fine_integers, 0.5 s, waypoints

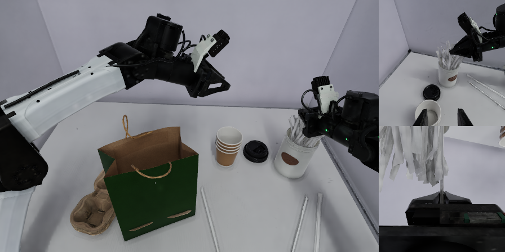R 397 -315 264, 91 21 -34, -25 96 -7, 4. L 367 -68 372, 26 -90 -36, -96 -28 0, 31. Camera -149 14 676, 75 -1 -66, 2 -100 3
39690,-31520,26442,-2935,18987,1036,426,36704,-6789,37213,17167,-12901,11707,3140

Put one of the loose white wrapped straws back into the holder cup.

39784,-31539,24800,-2870,19249,1190,212,36703,-6787,37209,17174,-12904,11696,3178
